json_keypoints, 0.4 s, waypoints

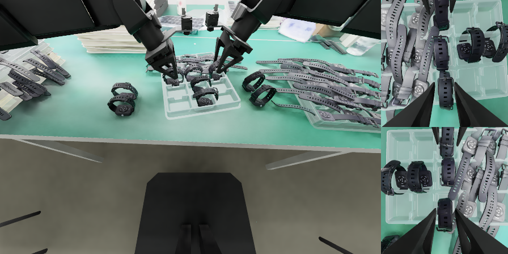R 574 -70 49, -9 42 -90, 98 20 -1, 38. L 549 77 45, 2 -42 -91, -99 -10 2, 38. Base. Camera 217 24 263, 49 0 -87, 0 -100 0
{"right": {"points": [584.5, -120.3, 157.7, 545.3, -76.1, 49.3, 601.7, -64.5, 49.0]}, "left": {"points": [546.2, 127.1, 154.0, 520.4, 73.8, 45.8, 577.6, 79.6, 44.6]}, "base": [0.0, 0.0, 0.000]}

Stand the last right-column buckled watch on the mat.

{"right": {"points": [584.6, -120.4, 157.6, 544.9, -76.4, 49.3, 602.4, -64.6, 48.9]}, "left": {"points": [546.3, 127.1, 156.4, 520.7, 73.7, 48.0, 578.9, 79.6, 47.1]}}
